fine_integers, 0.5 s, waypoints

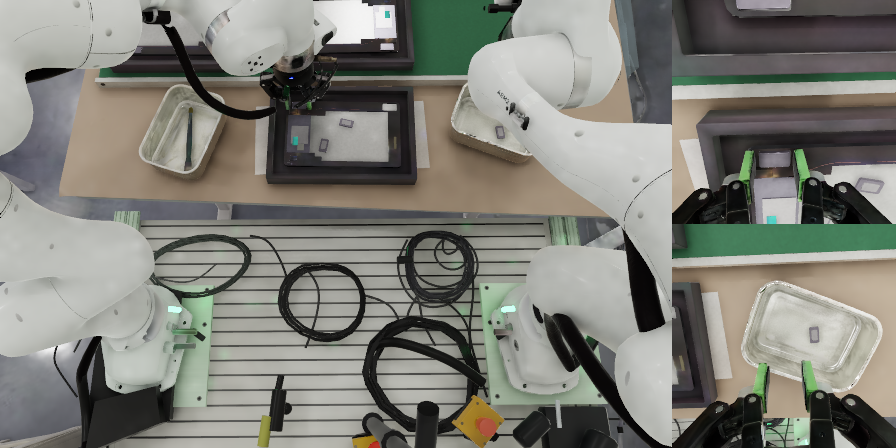R 380 -285 160, 17 0 -99, 1 -100 0, 27. L 426 88 35, 0 0 -100, -2 -100 0, 33. Camera -144 10 973, 31 0 -95, 0 -100 0
37980,-28473,16008,31255,93,2704,2719,42604,8844,3478,31389,-331,-63,3315

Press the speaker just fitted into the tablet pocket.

37981,-28473,16009,31266,90,2697,2657,42569,8833,4214,31370,-378,-47,3513
